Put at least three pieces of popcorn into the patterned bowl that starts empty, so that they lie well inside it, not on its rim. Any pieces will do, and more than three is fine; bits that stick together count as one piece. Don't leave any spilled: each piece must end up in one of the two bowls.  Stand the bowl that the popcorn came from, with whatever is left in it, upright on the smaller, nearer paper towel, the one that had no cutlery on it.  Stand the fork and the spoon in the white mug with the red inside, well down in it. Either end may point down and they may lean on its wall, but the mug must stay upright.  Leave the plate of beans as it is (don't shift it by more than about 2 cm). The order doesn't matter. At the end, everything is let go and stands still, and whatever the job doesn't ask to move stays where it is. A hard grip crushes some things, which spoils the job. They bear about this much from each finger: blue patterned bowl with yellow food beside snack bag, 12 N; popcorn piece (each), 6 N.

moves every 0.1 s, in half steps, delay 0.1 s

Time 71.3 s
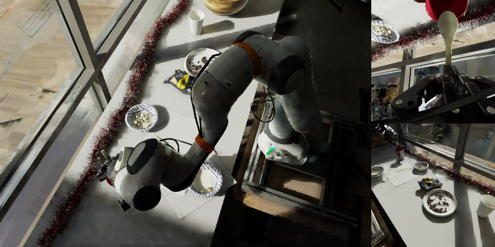C559 R434733356452565559424502436009e553648388

R478506490
R482508491
R486508492
R493504495
hold
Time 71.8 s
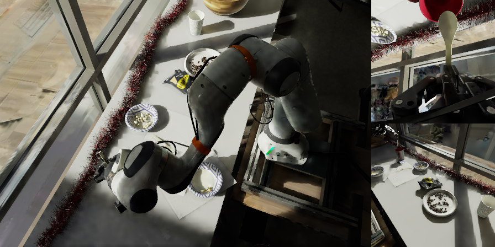C559 R431735355452564559423500436009e551650387

hold
R502496502
R504496501
R504498501
R505498503
R505498503
R505498503
R505498503
R505498503
R505498503
R505498503
R505498503
R505500503
R504500501
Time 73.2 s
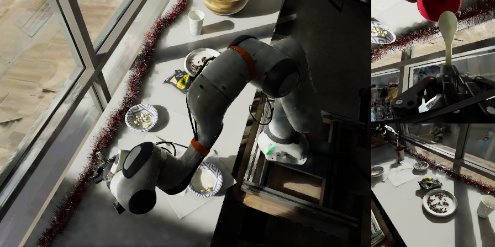C559 R431734355451564559423500437009e550650387

hold
hold
hold
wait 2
R494532501
R492560503
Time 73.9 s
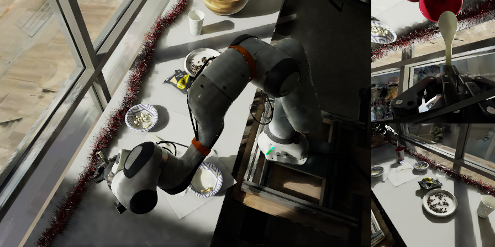C559 R431734355452564560423501437009e550650387

R490574502
R485592497
R484594491
R485588486
R485564486
